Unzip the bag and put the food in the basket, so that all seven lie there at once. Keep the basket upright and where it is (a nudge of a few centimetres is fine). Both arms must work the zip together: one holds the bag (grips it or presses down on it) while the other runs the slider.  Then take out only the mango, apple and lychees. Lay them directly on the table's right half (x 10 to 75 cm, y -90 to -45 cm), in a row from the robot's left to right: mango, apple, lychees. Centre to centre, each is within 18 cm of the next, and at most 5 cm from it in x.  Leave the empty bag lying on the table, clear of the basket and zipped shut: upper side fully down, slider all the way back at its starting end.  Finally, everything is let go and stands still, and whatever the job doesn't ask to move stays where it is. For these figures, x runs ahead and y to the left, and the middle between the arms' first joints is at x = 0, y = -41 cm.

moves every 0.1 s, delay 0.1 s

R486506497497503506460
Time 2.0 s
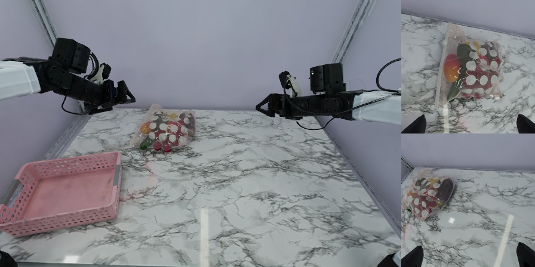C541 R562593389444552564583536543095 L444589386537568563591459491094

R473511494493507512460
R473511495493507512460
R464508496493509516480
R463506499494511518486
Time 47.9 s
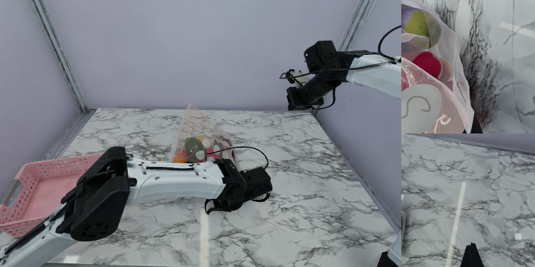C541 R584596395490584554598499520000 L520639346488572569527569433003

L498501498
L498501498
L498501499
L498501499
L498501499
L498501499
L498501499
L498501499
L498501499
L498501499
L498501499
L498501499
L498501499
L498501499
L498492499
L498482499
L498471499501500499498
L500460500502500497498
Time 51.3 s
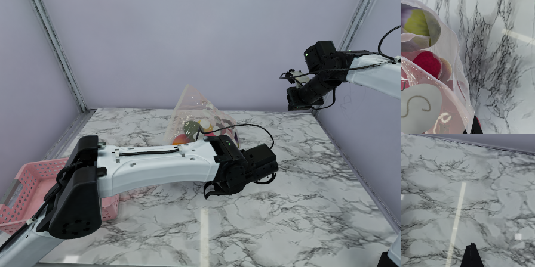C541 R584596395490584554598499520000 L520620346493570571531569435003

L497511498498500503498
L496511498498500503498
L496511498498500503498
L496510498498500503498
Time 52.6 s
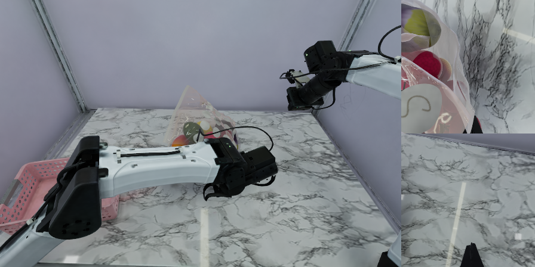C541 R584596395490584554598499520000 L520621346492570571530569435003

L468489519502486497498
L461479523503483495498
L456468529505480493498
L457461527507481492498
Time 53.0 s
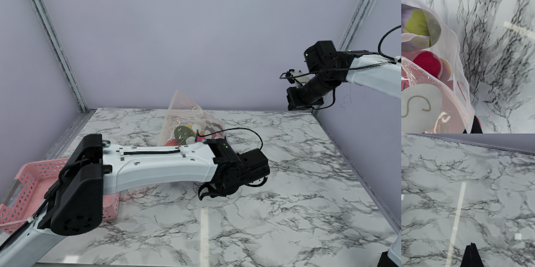C541 R584596395490584554598499520000 L513625348484571568536569437003

L456453525509481491498
L455451523510481492498
L457453520510482493498
L454456521510481493498
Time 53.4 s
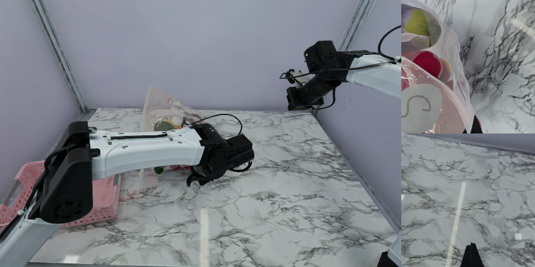C541 R584596395490584554598499520000 L501619355475570567552568449003

L450460519510481494498
L451461517509482495498
L450459516510482495498
L449458515511481495498
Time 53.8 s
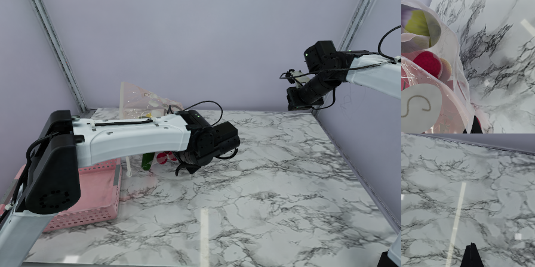C541 R584596395490584554598499520000 L491615359468568566562568460003

L450460512510482496498
L448461511510482496498
L446461510511481496498
L448463507510483497498
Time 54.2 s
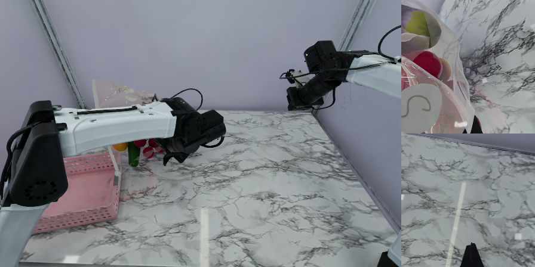C541 R584596395490584554598499520000 L479610363460566564570566475003

L446463506511482497498
L444464504512482498498
L448467503511483498498
L445471501511482499498
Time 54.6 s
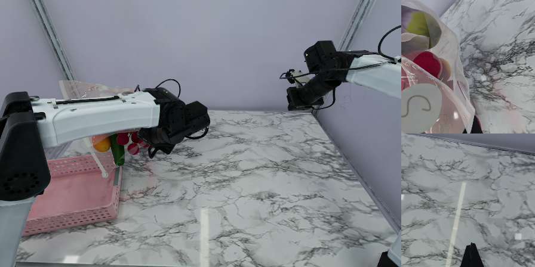C541 R584596395490584554598499520000 L465604364451563560576564494003

L444474500512482498498
L448478498511484499498
L448485497511483499498
L452489498512484499498
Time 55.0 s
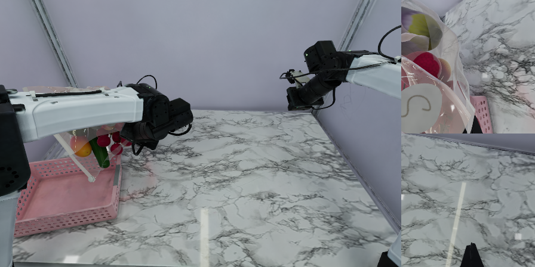C541 R584596395490584554598499520000 L453603364444561556578562509003

L455494497512485500498
L462497498511488500498
L470496500511490499498
L475494501510492499498
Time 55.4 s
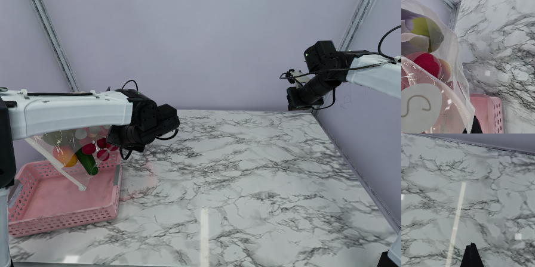C541 R584596395490584554598499520000 L442607362437558551575562523003

L479492501509494499498
L480490501508495500498
L482489501508496501498
L483488501507496501498
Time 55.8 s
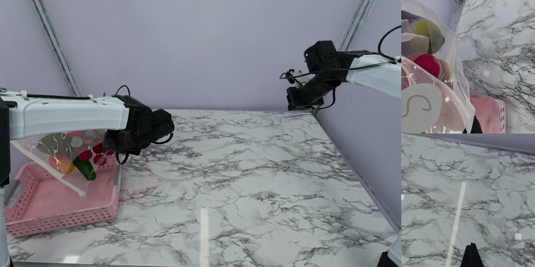C541 R584596395490584554598499520000 L439610362435558550575559530003

L483489501507496502498
L482489501506496502498
L483488501505496502498
L485486501505497502498
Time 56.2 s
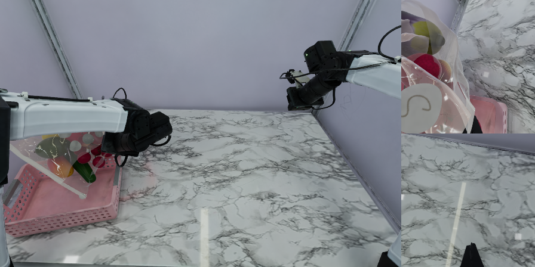C541 R584596395490584554598499520000 L436612362434557550575557534003

L487484501504498502498
L488484500504499503498
L489483500503499503498
L488483500503499503498
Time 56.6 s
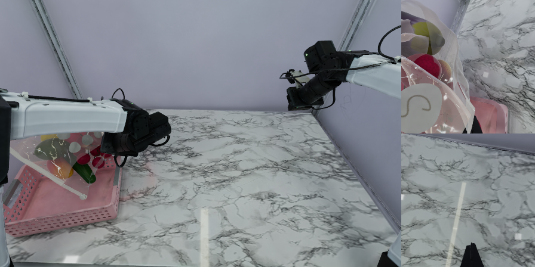C541 R584596395490584554598499520000 L436612362434556550575557535003

L490484500503499503498
L492489499
L495496498
L498501498498501502498
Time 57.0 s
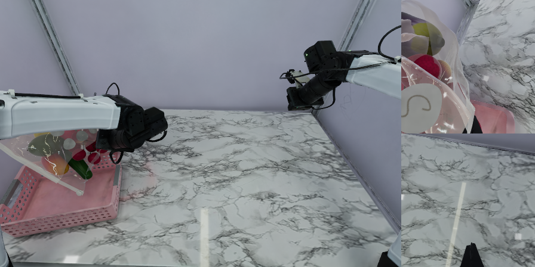C541 R584596395490584554598499520000 L433607362433553552573556539003

L499503498
L500503499
L501502500
hold
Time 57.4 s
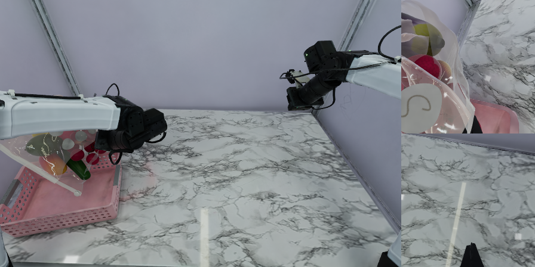C541 R584596395490584554598499520000 L433608362432553551573557538003

hold
hold
hold
hold
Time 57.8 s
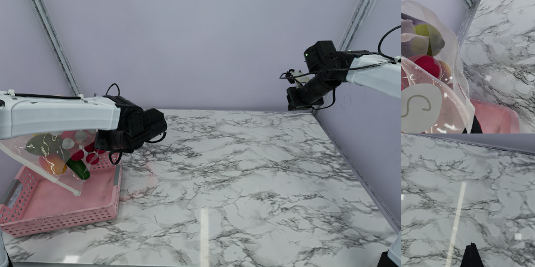C541 R584596395490584554598499520000 L433608362432553551573558537003

hold
L503501496505501497498
L506501491510503496498
L508500487516505494498
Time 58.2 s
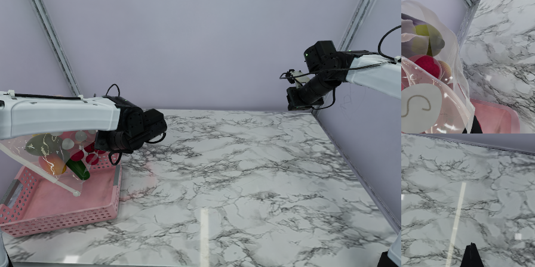C541 R584596395490584554598499520000 L432609361432553551573558537003

L512496488521506492498
L516493490524506491498
L516494491525505491498
L513491495523504491498
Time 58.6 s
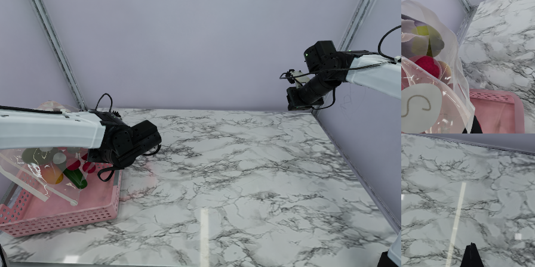C541 R584596395490584554598499520000 L432610355438549561577550539003

L511489497521503491498
L510484500519503490498
L509483500519503490498
L508484498517503491498
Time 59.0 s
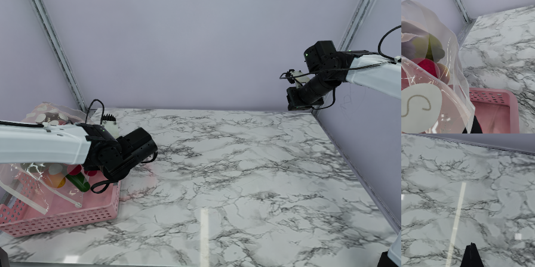C541 R584596395490584554598499520000 L433608352443543571582537543003

L508486497516504492498
L508486497515504493498
L508487496515504493498
L508487497514504492498
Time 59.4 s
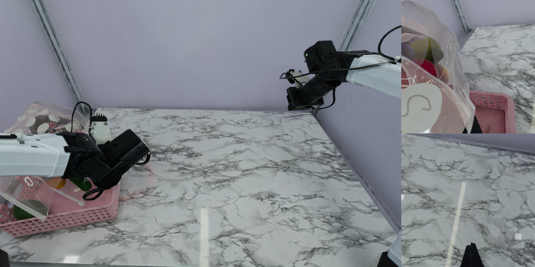C541 R584596395490584554598499520000 L433605350448538576585528545003

L508488497514504492498
L507488498513504492498
L508487499512503493498
L508487500511503493498
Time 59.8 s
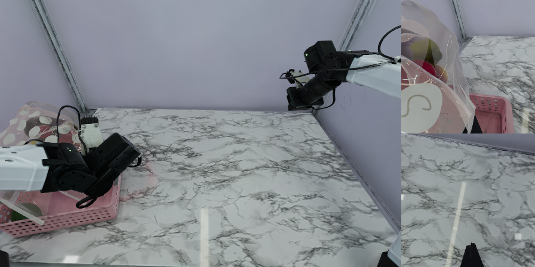C541 R584596395490584554598499520000 L432602347452532582588517545003

L508487501511503493498
L507489499510503493498
L507488499510503493498
L507488499510503492498
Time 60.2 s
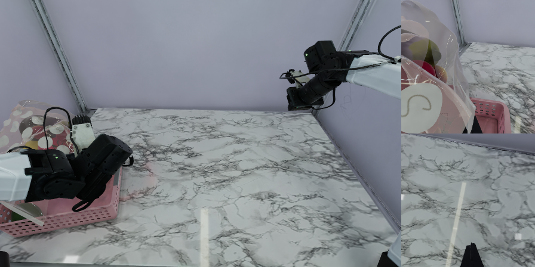C541 R584596395490584554598499520000 L431599346455528585589509544003

L507489499510504492498
L506490499510504492498
L507489499510504492498
L508488500510504492498
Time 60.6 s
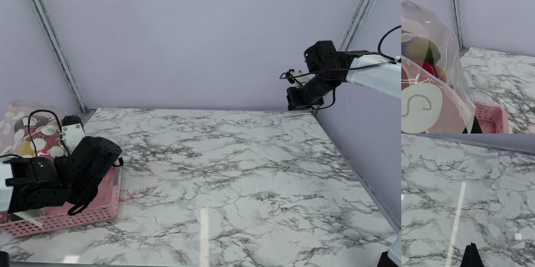C541 R584596395490584554598499520000 L429597345457525587590503544003

L508488500510504492498
L508487501511503492498
L508485501512503491498
L508482502512503491498
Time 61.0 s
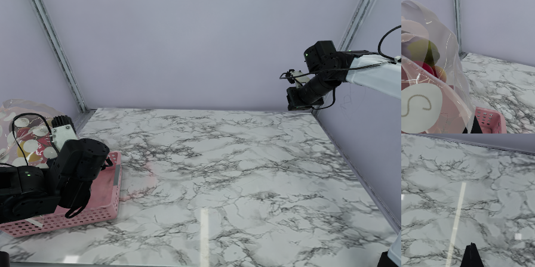C541 R584596395490584554598499520000 L428594344459520589590495543003

L507482502512504491498
L507481502513504490498
L507482502513504490498
L507482502513504490498
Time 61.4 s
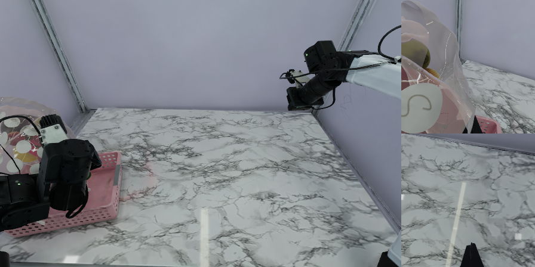C541 R584596395490584554598499520000 L427590343460513591590486542003

L507481502513504490498
L505482503513504490498
L505482503514504489498
L505483504514505489498
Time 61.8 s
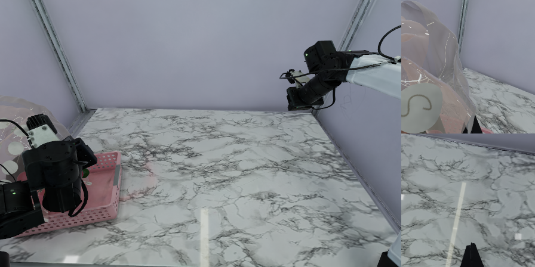C541 R584596395490584554598499520000 L425587342459506591588477541003

L505483504515505489498
L504482504515505488498
L504482504516505488498
L504479501516507488498
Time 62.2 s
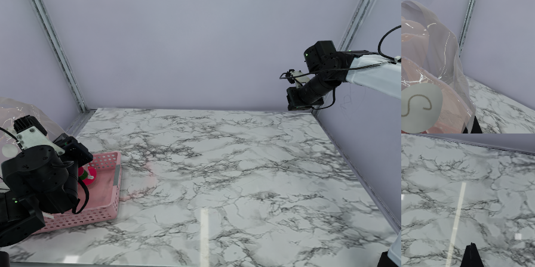C541 R584596395490584554598499520000 L422583341457498590585465540003

L503476497516508489498
L502472493516509488498
L501470492517509488498
L502471491517510489498
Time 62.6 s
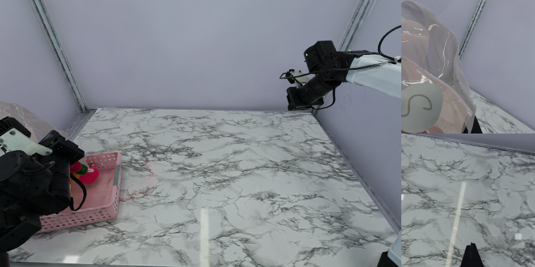C541 R584596395490584554598499520000 L419579339455492589581454537003

L504474492516510491498
L508480496513510494498
L512484500510510497498
L515489503507510499498
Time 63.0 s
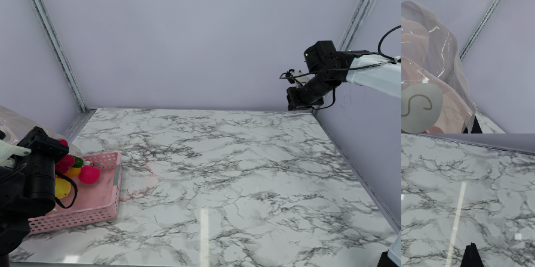C541 R584596395490584554598499520000 L415573335454487588576443532003

L517492505506510501498
L517493505505510501498
L517493505505510501498
L517493505505510501498
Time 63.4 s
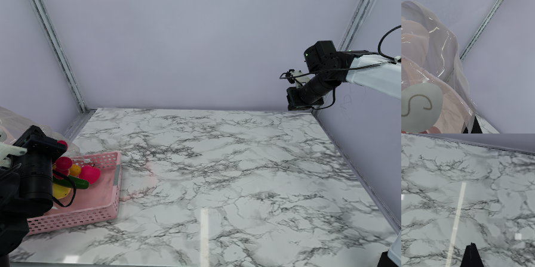C541 R584596395490584554598499520000 L415572335453486587575441531003

L516494505504510502498
L514495505504509502498
L510496503503507502498
L508498503502505501498
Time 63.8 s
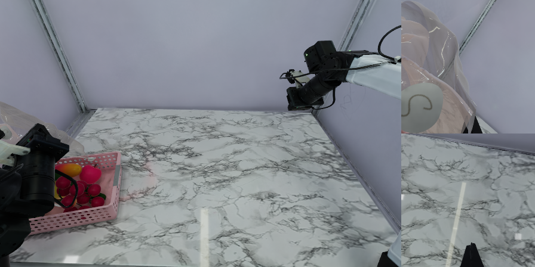C541 R584596395490584554598499520000 L418571336459483590577441524003

L504498501501503500498
L502498500
hold
hold
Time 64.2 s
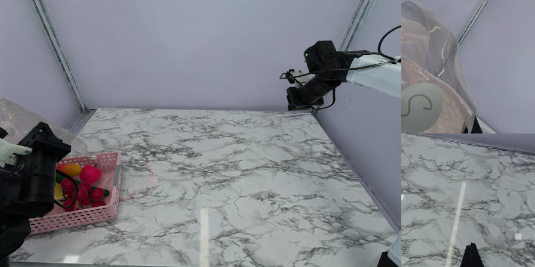C541 R584596395490584554598499520000 L419571336462482591578442521003

hold
hold
hold
hold
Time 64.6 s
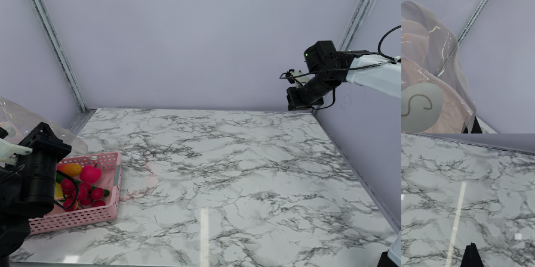C541 R584596395490584554598499520000 L420571336462482591578442521003

hold
hold
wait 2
L503485502500499500498
L507472505499500501498
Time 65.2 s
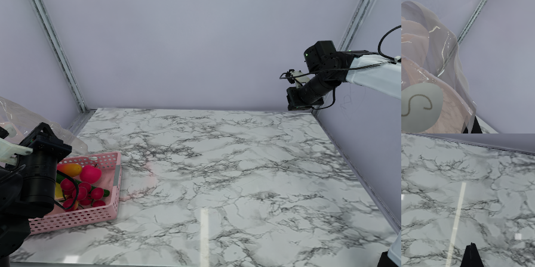C541 R584596395490584554598499520000 L420571336462483591579442521003

L519467512496502507498
L528471517493504513498
L527487516491504515498
L534495519489506520498
